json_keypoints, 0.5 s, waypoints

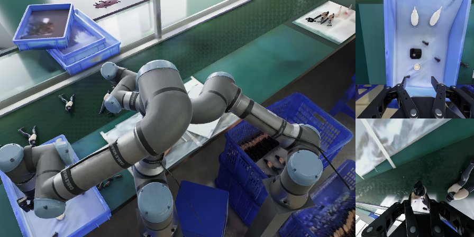R 751 296 74, 51 -24 -83, -3 96 -29, 42. L 124 657 141, 0 0 -100, 45 -89 0, 74. Camera -396 299 1096, 64 -16 -76, -24 -97 0
{"right": {"points": [689.5, 324.1, 172.6, 751.9, 265.9, 82.6, 750.1, 325.4, 64.5]}, "left": {"points": [124.3, 657.3, 261.1, 145.4, 614.8, 141.3, 103.0, 698.8, 141.0]}}

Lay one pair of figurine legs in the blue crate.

{"right": {"points": [756.5, 184.8, 190.2, 798.4, 144.3, 84.7, 808.0, 164.5, 83.1]}, "left": {"points": [124.3, 657.3, 261.0, 145.4, 614.8, 141.2, 103.1, 698.6, 140.8]}}
